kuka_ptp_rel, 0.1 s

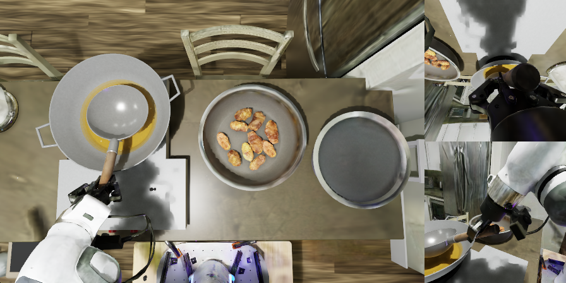R joints 2 -32 36 -142 1 141 37, 419 297 273, 51 2 -86, -3 100 0, 31. Camera 454 -13 1011, 10 1 -99, -1 -100 -1

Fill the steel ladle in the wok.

PTP_REL {A1 -1.39, A2 -1.49, A3 0.14, A4 0.41, A5 -0.61, A6 -0.96, A7 1.48}
GRIP(0.2)
